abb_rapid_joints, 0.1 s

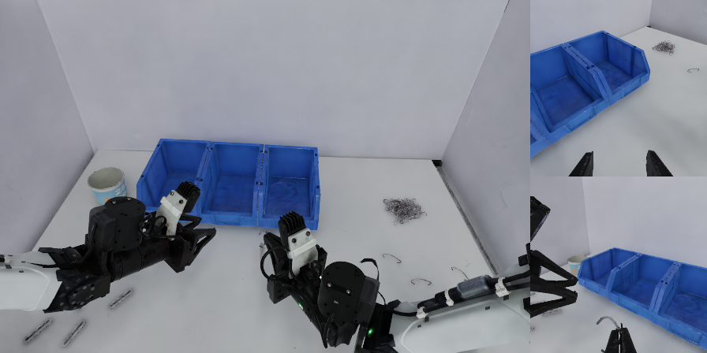R joints 67 101 42 58 33 0, 265 -8 218, 83 56 -2, 56 -83 1, 3. L joints -41 81 36 24 0 2, 319 123 188, 71 -61 -35, -66 -75 -4, 42. Camera -133 0 706, 76 1 -65, 2 -100 2
T_ROB_R: MoveAbsJ [67.0,101.4,42.4,57.9,33.4,0.0], vmax, fine, tool0;
T_ROB_R: g_MoveTo 3.2;
T_ROB_L: MoveAbsJ [-41.2,80.7,36.2,24.3,-0.4,2.4], vmax, fine, tool0;
T_ROB_L: g_MoveTo 41.6;

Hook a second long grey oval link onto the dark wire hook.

T_ROB_R: g_MoveTo 1.3;
T_ROB_L: MoveAbsJ [-32.7,77.7,43.1,-9.6,0.2,5.9], vmax, fine, tool0;
T_ROB_L: g_MoveTo 41.8;
